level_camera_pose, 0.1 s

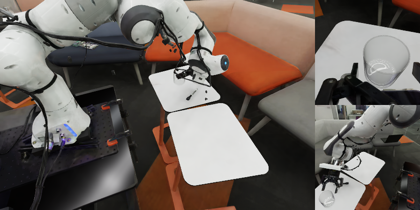R 114 608 885, -47 58 67, 82 1 57, 88. Camera 695, -5 70 71, 100 7 0
R529652471453558567582501557088

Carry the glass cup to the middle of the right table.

R527656476453558567582500557088
